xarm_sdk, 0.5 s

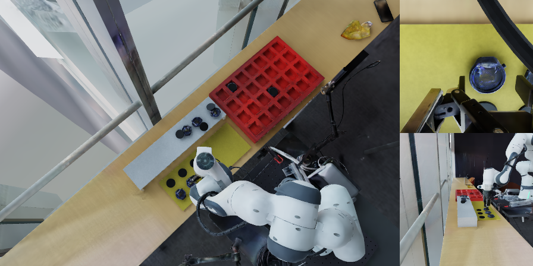R 483 202 32, 1 0 -100, -2 100 0, 66. Camera 341 362 1466, 20 -19 -96, -67 -74 1
arm.set_servo_cartesian([482.5, 202.0, 31.6, -179.8, 0.8, -179.1])
arm.set_gripper_position(638)

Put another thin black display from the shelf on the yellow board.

arm.set_servo_cartesian([522.1, 192.0, 91.9, -179.8, 0.0, -158.3])
arm.set_gripper_position(633)
